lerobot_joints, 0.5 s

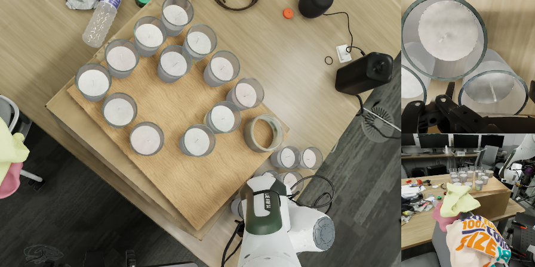R joints -27 35 -22 -123 39 148 -133, 364 -400 60, 10 12 -99, -80 59 0, 80. Camera 447 12 1114, 12 -25 -96, -1 -97 26
{"j1.pos": -26.7, "j2.pos": 34.7, "j3.pos": -21.5, "j4.pos": -122.6, "j5.pos": 38.9, "j6.pos": 148.0, "j7.pos": -133.1, "grip.pos": 100}

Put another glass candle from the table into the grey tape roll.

{"j1.pos": -26.8, "j2.pos": 35.0, "j3.pos": -21.5, "j4.pos": -122.1, "j5.pos": 38.9, "j6.pos": 147.9, "j7.pos": -133.2, "grip.pos": 100}
